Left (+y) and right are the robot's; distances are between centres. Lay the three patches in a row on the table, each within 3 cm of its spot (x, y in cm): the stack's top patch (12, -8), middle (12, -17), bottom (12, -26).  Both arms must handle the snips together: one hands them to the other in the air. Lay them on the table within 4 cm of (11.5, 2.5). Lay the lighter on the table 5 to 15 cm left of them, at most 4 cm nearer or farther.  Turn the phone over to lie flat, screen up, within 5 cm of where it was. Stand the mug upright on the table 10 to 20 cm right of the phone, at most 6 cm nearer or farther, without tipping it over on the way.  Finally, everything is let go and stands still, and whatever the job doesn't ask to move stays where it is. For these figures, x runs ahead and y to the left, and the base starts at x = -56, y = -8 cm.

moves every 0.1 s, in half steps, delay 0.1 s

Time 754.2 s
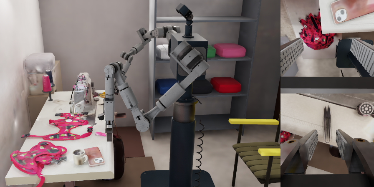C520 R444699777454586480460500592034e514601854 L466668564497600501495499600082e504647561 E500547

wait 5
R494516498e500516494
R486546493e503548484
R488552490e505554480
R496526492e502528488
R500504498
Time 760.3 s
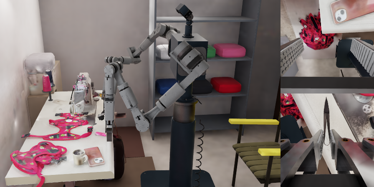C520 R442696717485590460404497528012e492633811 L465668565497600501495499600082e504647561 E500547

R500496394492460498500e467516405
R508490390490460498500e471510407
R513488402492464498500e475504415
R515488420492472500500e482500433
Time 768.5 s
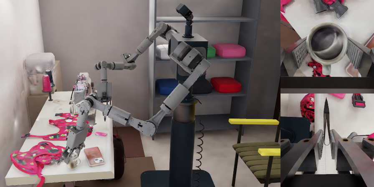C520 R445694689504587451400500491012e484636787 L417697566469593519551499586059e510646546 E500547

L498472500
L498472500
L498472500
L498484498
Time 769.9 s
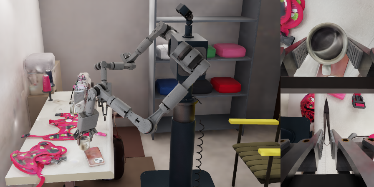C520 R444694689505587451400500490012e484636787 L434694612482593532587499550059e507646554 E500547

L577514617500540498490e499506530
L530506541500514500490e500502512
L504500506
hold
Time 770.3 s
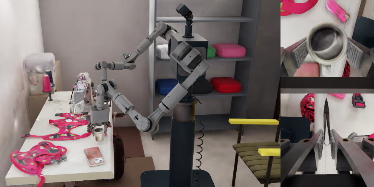C520 R444694689505587451400500490012e484636787 L443696628489593535594499533059e507647559 E500547

hold
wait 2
L500504502
L500506502
L500508500
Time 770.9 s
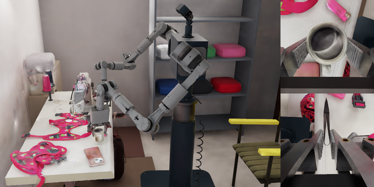C520 R444694689505587451400500490012e484636787 L443696627489593535594499534059e507647559 E500547

L500506502
L500506502
L500506502
L500506500
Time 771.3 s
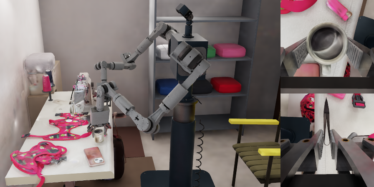C520 R444694689505587451400500490012e484636787 L443698627489593535594499534059e507648559 E500547

L500504502
L500504502
L500504502
L500504500
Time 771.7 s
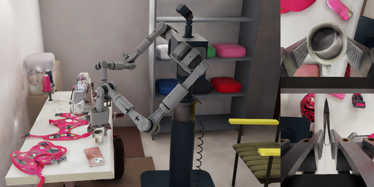C520 R444694689505587451400500490012e484636787 L443699628489593535594499534059e508648559 E500547

L500504500
L500506502
L500506502
L500504500
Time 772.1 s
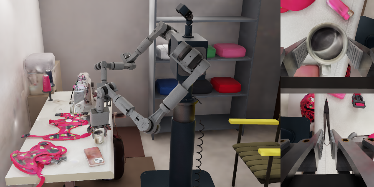C520 R444694689505587451400500490012e484636787 L443700628489593535594499534059e508648559 E500547

L500504500
hold
hold
hold
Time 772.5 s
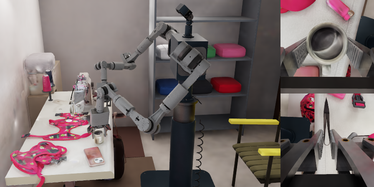C520 R444694689505587451400500490012e484636787 L443700628488593535594499534059e508648559 E500547

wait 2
L500498500500500500522
L500496502500500500522
L500486500500500500518
L500476500500500500507
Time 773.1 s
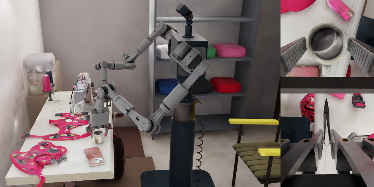C520 R444694689505587451400500490012e484636787 L443700628488593535594499533076e508648559 E500547

L498474500
L498474500
L498472500
L498472500
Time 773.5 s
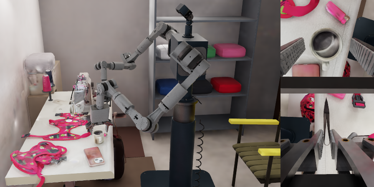C520 R444694689505587451400500490012e484636787 L443694629488593536594499533079e506647560 E500547

L500484500
L500496500
hold
hold
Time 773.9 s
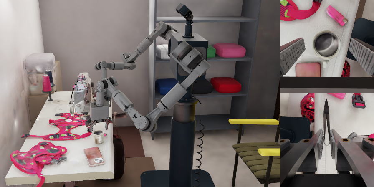C520 R444694689505587451400500490012e484636787 L443691629488593536594499533079e504646561 E500547

L502498556508510500500e491498522
L511494675526530505500e479498565
L530484751536540509500e474496595
L534482698528530505500e481494579
L519490581510514502500e490496536
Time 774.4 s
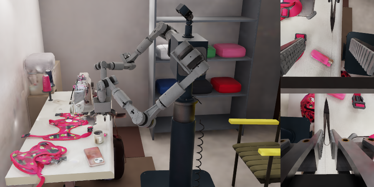C520 R444694689505587451400500490012e484636787 L447688670495582557599499511079e501645572 E500547

L502498512
hold
hold
hold
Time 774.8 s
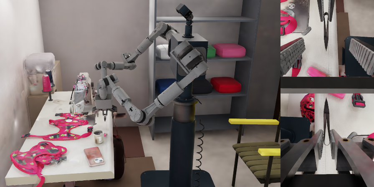C520 R445694689504587451400500491012e484636787 L447688672495582557600500509079e500645577 E500547

hold
L497514516e502502512
L490542544e503502534
L492546548e503502538
L499522522e501500518
L500504504
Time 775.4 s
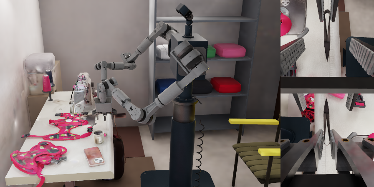C520 R445694689504587451400500491012e484636787 L446696678496582557600499509079e500645581 E500547

hold
hold
hold
L500500500500500500460
L500500500500500500460
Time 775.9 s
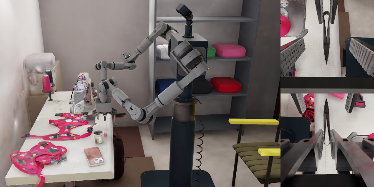C520 R445694689504587451400500491012e484636787 L446696678496582557600499509070e500645582 E500547

L500500500500500500460
L500500500500500500460
L500500500500500500475
L500500500500500500490
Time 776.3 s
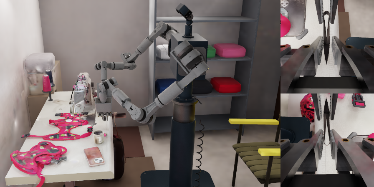C520 R445694689505587451400500491012e484636787 L446696678495582557600499509014e500645582 E500547

L500500500500500500495
L500500500500500500495
L500500500500500500495
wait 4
R500500500500500500539
R500500500500500500539
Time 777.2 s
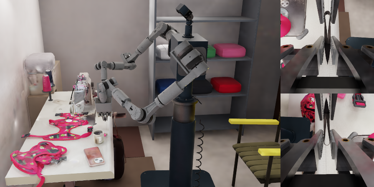C520 R445694689505587451400500491016e484636787 L446696678495582557600499509011e500645582 E500547

R500500500500500500529
R500500500500500500509
hold
hold
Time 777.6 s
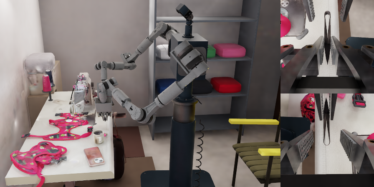C520 R445694689505587451400500491050e484635787 L446696678495582557600499509011e500645582 E500547

hold
R500490506
R500478512
R498482512
R498482512
R497478514
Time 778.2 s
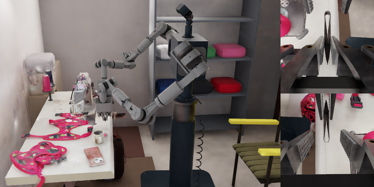C520 R445690691504587451400500491050e483634789 L446696678495582557600499509011e500645582 E500547

R498482510
R500492504
hold
hold
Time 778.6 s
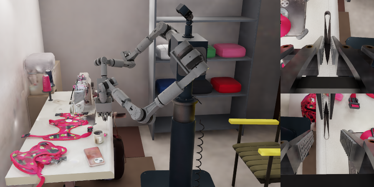C520 R444688693504587451400500491050e483633790 L446696678495582557600499509011e500645582 E500547

hold
L492524496e504502500
L476570487e508506500
L477578483e508506502
L492540488e504504500
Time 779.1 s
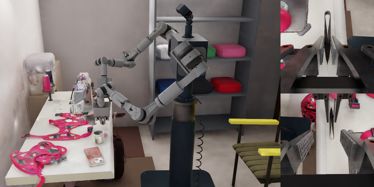C520 R444688693504587451400500491050e483633790 L442707676495582557600500509011e501645582 E500547

L500508496
hold
hold
hold
L500500500500500500523
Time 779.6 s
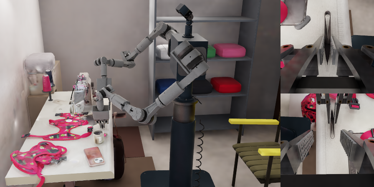C520 R444688693505587451400500490050e482633790 L442707676495582557600500509011e501646582 E500547

L500498500500500500523
L500486500500500500519
L500474500500500500505e481484481
L498480502e481484479
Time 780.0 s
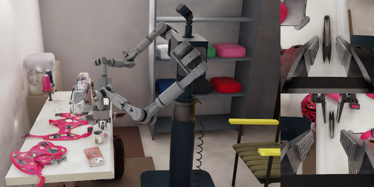C520 R444688693505587451400500490050e482633790 L443705676496582557600499510032e501645581 E500547

L496482498
L500474500
L500476500
L500490500e490490488
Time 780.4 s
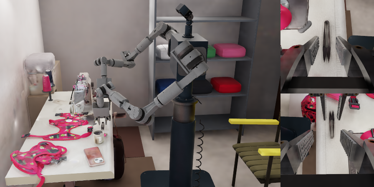C520 R444688693505587451400500490050e482633790 L442701676495582557600499509032e498643579 E500547

Le492492490
hold
hold
hold
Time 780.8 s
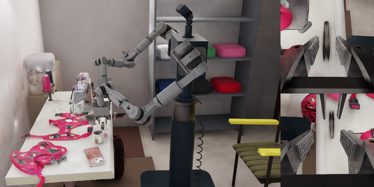C520 R444688693505587451400500490050e482633790 L442701675495582557600499509032e497642577 E500547

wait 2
L492496494e500500498
L475490473498498504500e500502494
L452482444496496508500e502504488
L435476413494494510500e505506486
L425474385492492510500e507506482
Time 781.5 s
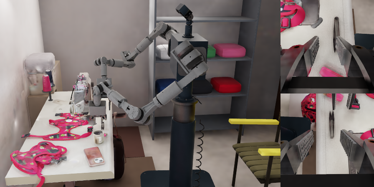C520 R444688693505587451400500490050e482633790 L432696664489584554599505512032e498642575 E500547

L426476359490490510500e507508480
L432480337488486508500e509510478
L447488322488484502500e509508480
L469494315488484498500e509508480
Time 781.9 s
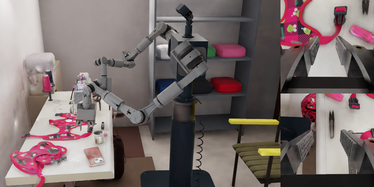C520 R444688693504587451400500490050e482633790 L419693634481587545598512518032e499644572 E500547

L493502316490482494500e511510480
L515512326492484490500e513510484
L532516345494486488500e511508486
L543516372497486486500e508508488
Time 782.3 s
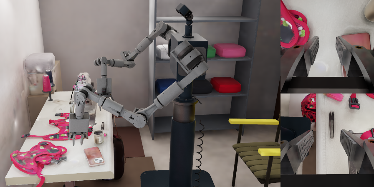C520 R444688693504587451400500490050e482633790 L421695590483592534596507529032e501646568 E500547

L546516400499488486500e508506490
L537512431500492490500e506504492
L522506461500496494500e504504496
L509502486e502502500
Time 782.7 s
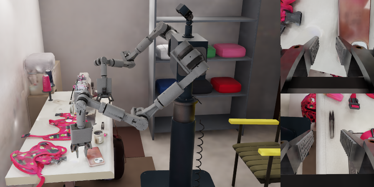C520 R444688693505587451400500490050e482633790 L429698574489594532594499535032e503647566 E500547

hold
hold
hold
hold
L500504502500500502467
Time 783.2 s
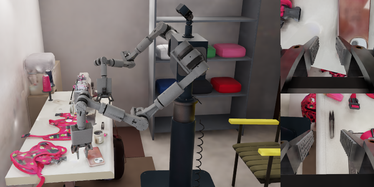C520 R444688693505587451400500490050e482633790 L429698573489594532594499535032e503647566 E500547

L502508504500500502467
L504508502500500500479
L502506502
L500506502
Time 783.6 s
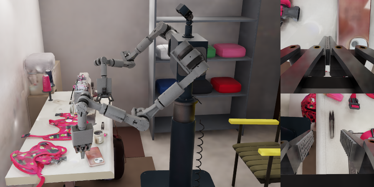C520 R444688693505587451400500490050e482633790 L429699574488594532594500535000e504648566 E500547

L502506502
L502506502
L500506502
L500504502
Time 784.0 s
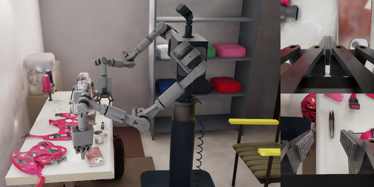C520 R444688693505587451400500490050e482633790 L430700574488594532594500535000e504648567 E500547

L502504502
L502504500
L500504500
L500504502
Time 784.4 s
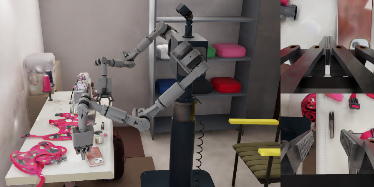C520 R444688693505587451400500490050e482633790 L430701574488594533594500535000e505649567 E500547

L502504502
L502504502e504500488
L500504502e504500488
L502504498
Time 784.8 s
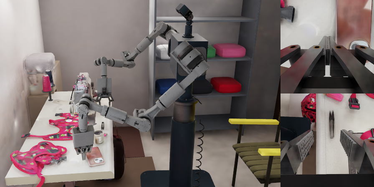C520 R444688693504587451400500490050e482633790 L430702576488594533594500534000e506649566 E500547

hold
hold
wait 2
L500512500
L500524500
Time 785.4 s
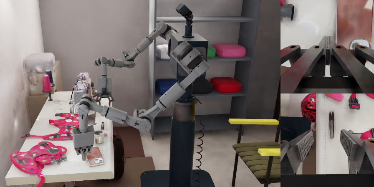C520 R444688693504587451400500490050e482633790 L430703575488594533594500535000e506649566 E500547

L502518500
L500514502
L500516500
L506508500
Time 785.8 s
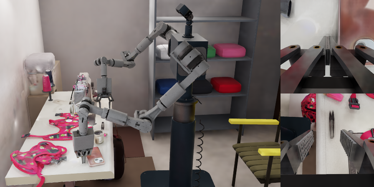C520 R444688693504587451400500490050e482633790 L430707575488594532594500535000e507650566 E500547

L508502502
L516500505500494500500
L526500505500488500500
L528502505500486500500
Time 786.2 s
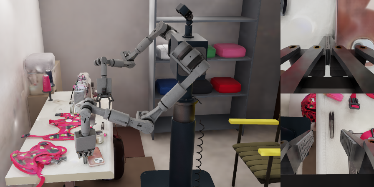C520 R444688693504587451400500490050e482633790 L432707576487594532593500538000e510652566 E500547

L520502505500490500500e526514495
L522502505500486498500e530516495
L528502501500478498500
L524502503500480500500
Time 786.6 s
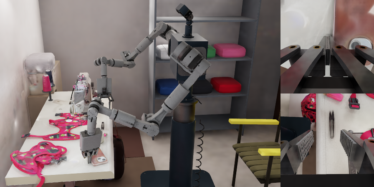C520 R444688693504587451400500490050e482633790 L437707576484594530587500549000e516656568 E500547

L526502507500480500500
L528500507500478500500
L524502507500480500500e540516498
L524502509500480500500e542514492
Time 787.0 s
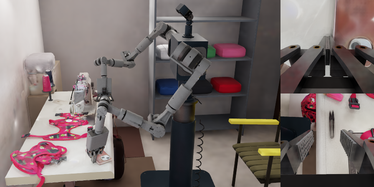C520 R444688693504587451400500490050e482633790 L443707578479594527578499563000e524659572 E500547

L528502507500478500500
L524502509500480500500
L524502513500480500500
L524500513500480500500e538510491
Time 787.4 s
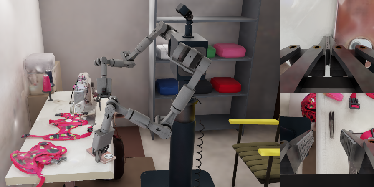C520 R444688693504587451400500490050e482633790 L447707579475594523566500575000e532662573 E500547

L522500513500482500500e537508479
L516504503498490500500
L512502506500490500500
L514500511500484500500e521502485
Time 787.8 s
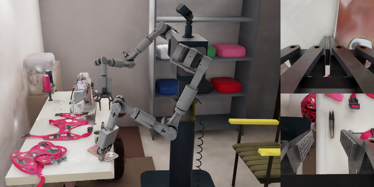C520 R444688693504587451400500490050e482633790 L451707581471594519555500583000e539664572 E500547

L516500513500486500500e523502473
L516502505498490498500
L508500504500492500500
L500494498e503496466
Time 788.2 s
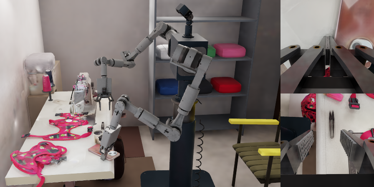C520 R444688693504587451400500490050e482633790 L454707583470594516548500588000e542664570 E500547

L498490492e494492448
L499482486
L498476494
L496472496
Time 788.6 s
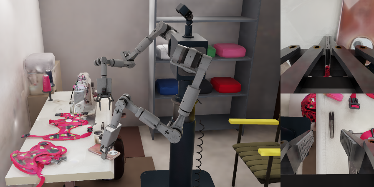C520 R444688693504587451400500490050e482633790 L454704582471594516547499588000e541663564 E500547

L496478498e485490467
L498492500e493492470
L498498498
hold
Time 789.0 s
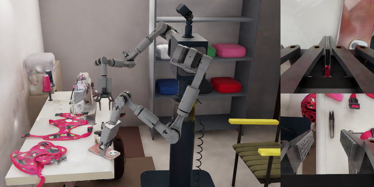C520 R444688693504587451400500490050e482633790 L453701582470594516547500588000e539662561 E500547

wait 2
L500498500500500500538
L500496500500500500538
L500486500500500500532
L500476498500500498512e483490477
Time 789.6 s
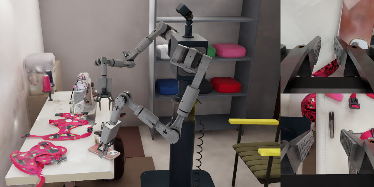C520 R444688693504587451400500490050e482633790 L454701582471594516547499588036e539662560 E500547

L498480500e487490473
L498492496
hold
hold
